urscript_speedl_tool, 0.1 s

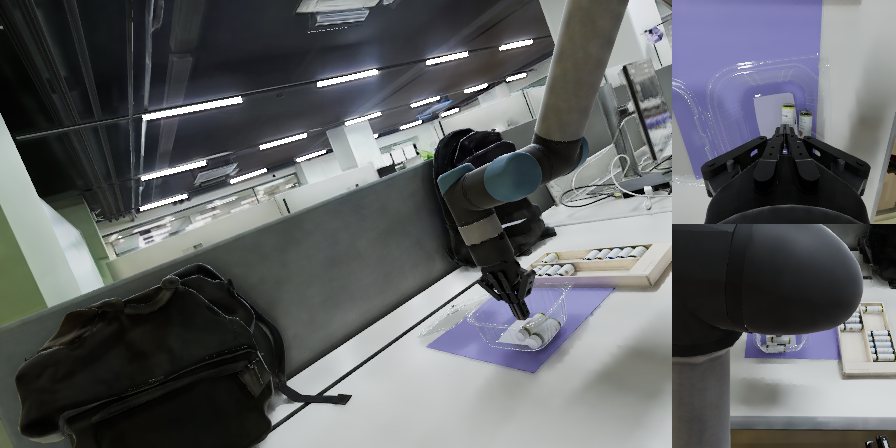R 257 327 692, 6 99 -9, 47 -11 -87, 1. Camera 381, -2 5 100, 93 37 0

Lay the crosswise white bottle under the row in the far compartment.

speedl(in_tool([0.000, 0.000, 0.000, 0.04, 0.00, 0.00]), a=5)
rq_move(171)
